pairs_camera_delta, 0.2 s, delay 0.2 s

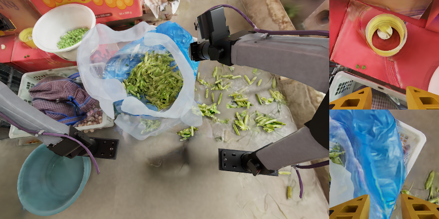R 139 -249 542, -7 -41 91, 98 -18 0, 28. L -626 -315 506, -23 -21 95, 87 -48 10, 31. Camera 737, -5 -29 -96

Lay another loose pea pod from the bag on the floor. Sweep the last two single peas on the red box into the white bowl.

R: position x=-109 y=+20 z=+7 rotation rx=+6.5 ry=-0.1 rz=+2.4 grip=+1 | L: position x=-58 y=+29 z=+75 rotation rx=+0.3 ry=-2.3 rz=-7.3 grip=+1
